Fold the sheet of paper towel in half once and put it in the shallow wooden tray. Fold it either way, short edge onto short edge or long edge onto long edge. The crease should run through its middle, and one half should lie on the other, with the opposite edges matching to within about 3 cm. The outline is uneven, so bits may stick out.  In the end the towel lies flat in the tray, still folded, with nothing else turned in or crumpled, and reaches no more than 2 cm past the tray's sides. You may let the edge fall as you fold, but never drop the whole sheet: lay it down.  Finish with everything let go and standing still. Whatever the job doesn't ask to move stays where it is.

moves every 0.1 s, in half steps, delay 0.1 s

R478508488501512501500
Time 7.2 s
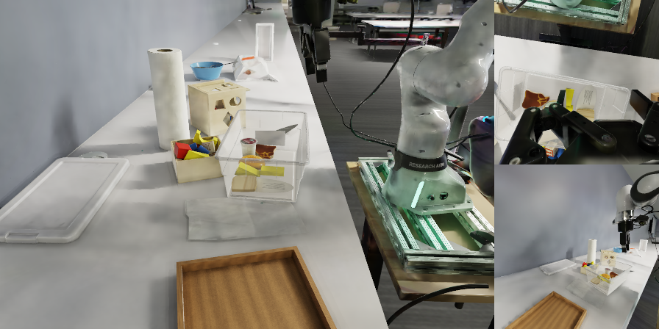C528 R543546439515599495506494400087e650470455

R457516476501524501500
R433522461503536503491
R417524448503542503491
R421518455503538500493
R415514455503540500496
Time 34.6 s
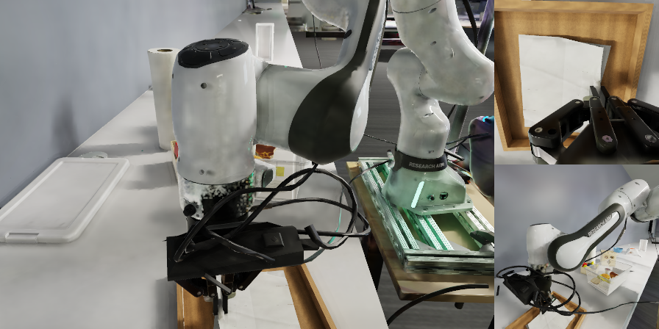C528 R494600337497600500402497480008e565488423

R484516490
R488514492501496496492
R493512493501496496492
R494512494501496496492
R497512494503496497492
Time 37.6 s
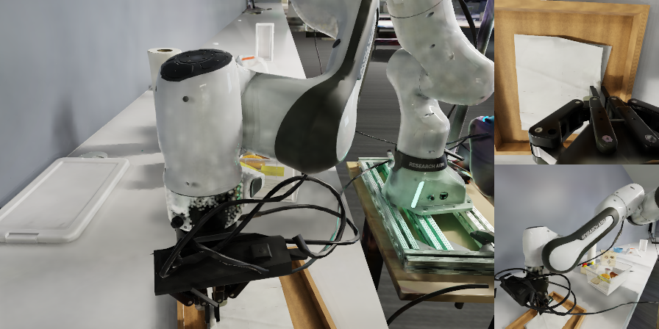C528 R492603335498600501402499478008e563491421

hold
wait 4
R499500499499500499516
R499500499499500499516
R500500497499500499516
R500500497499500499507
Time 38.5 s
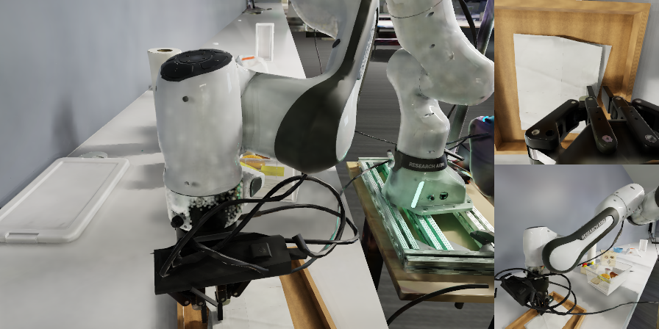C528 R492603336499600501402499479021e563491421

R501500496
R501500496
R501500496
R501500496
R501500496
R501500496
R501500496
R501480496
R500460497
R499428499500500500517
R500402503500500500517
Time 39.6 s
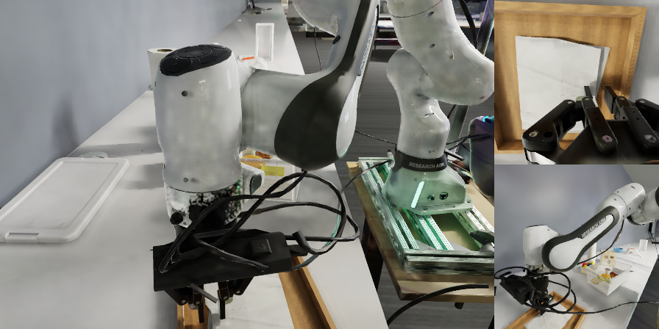C528 R492601335499600500402499479025e564490422

R502380504501500499538
R504370504501500499528
R503366506501500499540
R503368506501500499533
R503410506503500497524
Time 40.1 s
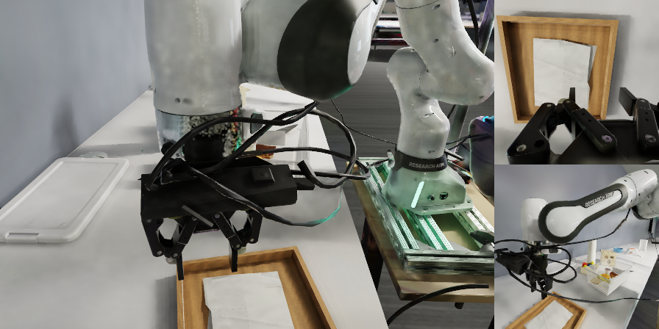C528 R492579335498600499402498478068e569484424

R502452504503500497515
R500486503503500497505
R500506500
R500508500
R499508499
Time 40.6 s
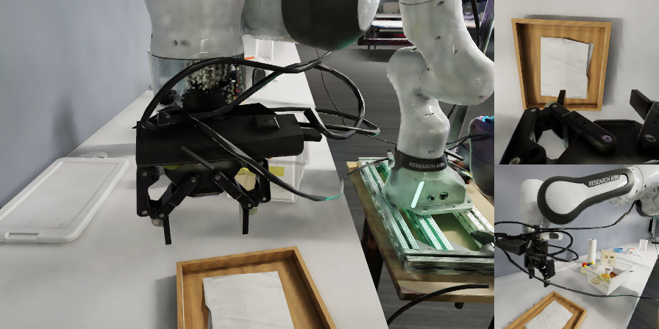C528 R492569335498600500402498478087e571482425

R497506497
R497504497
R496500496
R497498497
R497498497
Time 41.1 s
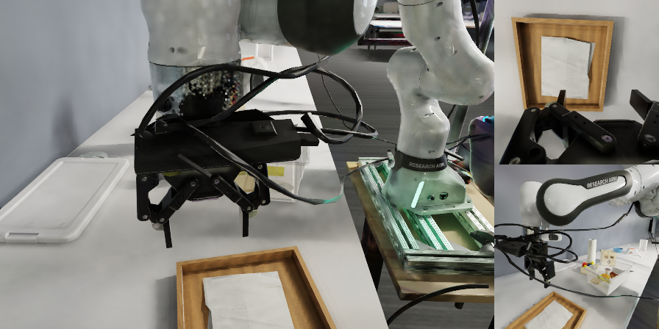C528 R492570336499600500402499478087e571482425

hold
hold
hold
hold
hold
hold
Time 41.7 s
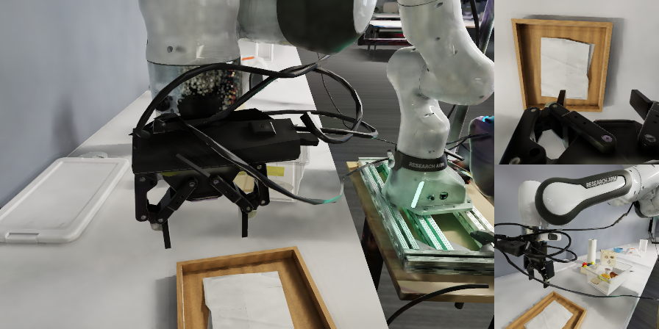C528 R492570335499600500402499478087e570483424

hold
hold
hold
hold
hold
